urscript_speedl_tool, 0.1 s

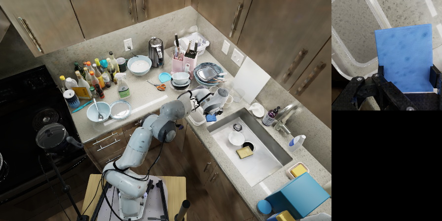R 342 1346 852, -4 99 14, 100 4 2, 65. Camera 1604, 1 83 55, 100 -1 0

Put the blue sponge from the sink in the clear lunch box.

speedl(in_tool([0.097, -0.093, 0.009, 0.04, -0.01, -0.51]), a=5)
rq_move(185)
